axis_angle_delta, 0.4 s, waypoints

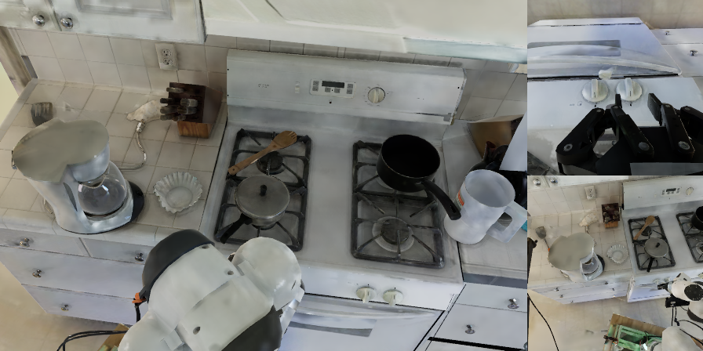R 381 25 18, 33 13 -94, -37 93 0, 43. Camera -83 -271 1201, 53 30 -79, 51 -86 1

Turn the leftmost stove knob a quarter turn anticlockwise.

position: 2.9 1.6 -8.0; rotation: -0.28 0.87 0.41 2.6; gripper: 4.3
